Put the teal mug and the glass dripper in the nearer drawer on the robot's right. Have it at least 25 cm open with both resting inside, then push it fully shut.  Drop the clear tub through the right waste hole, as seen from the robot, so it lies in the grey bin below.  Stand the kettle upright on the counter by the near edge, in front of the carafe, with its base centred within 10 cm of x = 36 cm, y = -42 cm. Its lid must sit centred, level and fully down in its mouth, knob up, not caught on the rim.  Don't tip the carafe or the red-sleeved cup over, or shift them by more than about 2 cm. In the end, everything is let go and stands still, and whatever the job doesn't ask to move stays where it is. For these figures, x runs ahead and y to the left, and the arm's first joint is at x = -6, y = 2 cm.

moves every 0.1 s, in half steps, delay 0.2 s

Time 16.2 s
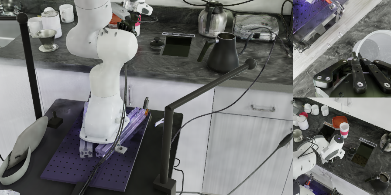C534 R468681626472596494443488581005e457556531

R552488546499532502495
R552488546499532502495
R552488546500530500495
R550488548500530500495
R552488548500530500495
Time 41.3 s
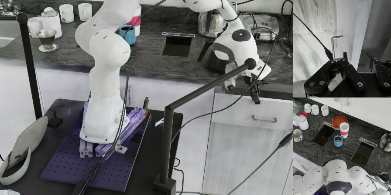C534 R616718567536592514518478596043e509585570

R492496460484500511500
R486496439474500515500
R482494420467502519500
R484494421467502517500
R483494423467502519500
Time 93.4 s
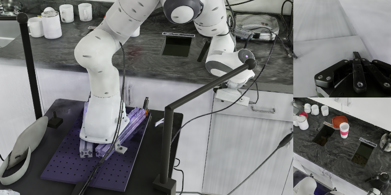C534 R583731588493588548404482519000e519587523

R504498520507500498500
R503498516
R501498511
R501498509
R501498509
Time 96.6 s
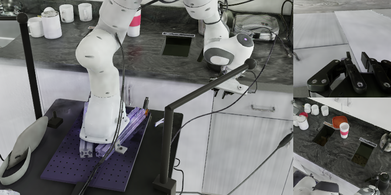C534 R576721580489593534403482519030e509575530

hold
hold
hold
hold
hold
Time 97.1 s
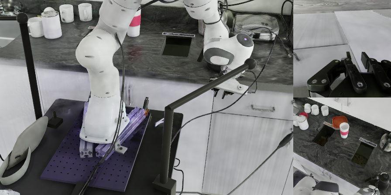C534 R576721580489593534403482519030e509575530

hold
hold
hold
hold
hold
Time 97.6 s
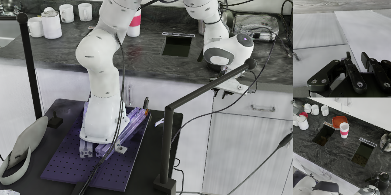C534 R576721580489593534403482519030e509575530

done
